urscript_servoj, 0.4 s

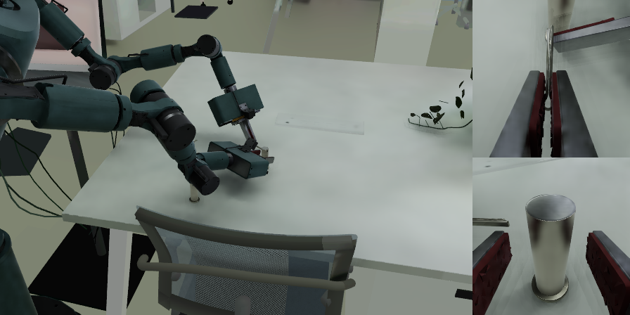R joints 3 111 96 39 -5 -42 -14, 616 29 40, 85 40 -34, 43 -90 1, 42. L joints -157 -109 105 -61 -23 77 46, 605 97 61, 22 -58 -79, -93 -36 1, 3. Camera 181 -1015 754, 27 80 -54, 95 -32 0
servoj([0.0511, 1.9396, 1.6751, 0.6720, -0.0801, -0.7263, -0.2362]) # right
rq_move(130) # right
servoj([-2.7481, -1.8997, 1.8358, -1.0589, -0.3990, 1.3355, 0.8092]) # left
rq_move(247) # left

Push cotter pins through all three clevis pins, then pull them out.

servoj([0.2063, 1.9231, 1.6772, 1.0126, -0.1201, -0.9079, -0.1831]) # right
rq_move(132) # right
servoj([-2.6888, -1.9532, 1.8447, -0.9793, -0.2552, 1.1320, 0.6646]) # left
rq_move(253) # left
